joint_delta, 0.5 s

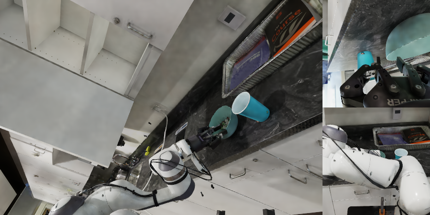R joints -87 -66 120 -143 7 186 102, 544 76 85, 61 -50 -61, 74 64 21, 43. Camera 73 -539 541, 57 80 -21, 24 -40 -88

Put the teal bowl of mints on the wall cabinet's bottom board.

R470460524528511517513501
